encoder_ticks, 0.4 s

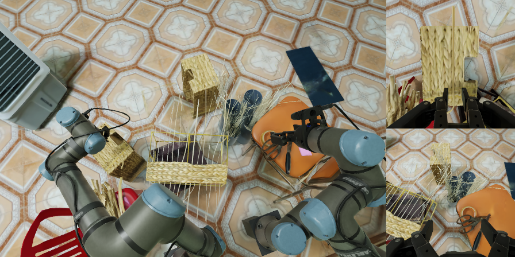R joints -74 -54 -111 -77 82 14, 375 -292 792, 49 -2 -87, -1 -100 2, 87. L joints -61 -121 -78 -73 91 1, 661 428 512, 0 -1 -100, 46 -89 0, 28. Camera 241 98 1487, 33 -11 -94, -32 -95 0
1206,1432,782,1167,2986,2207,87,1350,676,1160,1215,3081,2056,28

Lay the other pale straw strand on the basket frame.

1206,1432,782,1167,2986,2207,87,1350,657,1164,1231,3081,2056,28
